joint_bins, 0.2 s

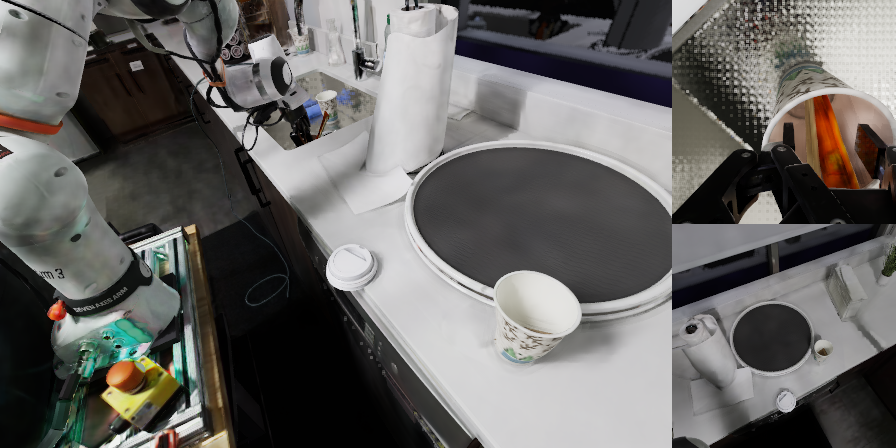R joints 37 46 7 -99 -26 151 95, 503 469 -63, 17 1 -99, 53 84 10, 50. Camera 282 -495 476, 19 71 -68, 91 -39 -16

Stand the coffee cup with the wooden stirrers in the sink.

128 128 128 128 128 128 128 145
